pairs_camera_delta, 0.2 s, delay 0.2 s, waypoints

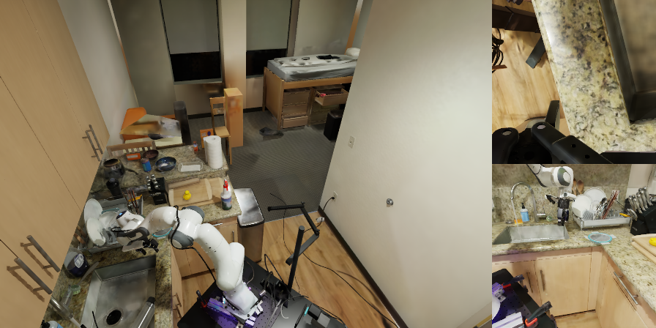R -606 572 1519, 33 82 47, -94 26 21, 89. Camera 1614, 0 -81 -59

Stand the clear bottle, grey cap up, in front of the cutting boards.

position x=-30 y=+93 z=-93 rotation rx=-3.0 ry=+13.3 rz=-0.7
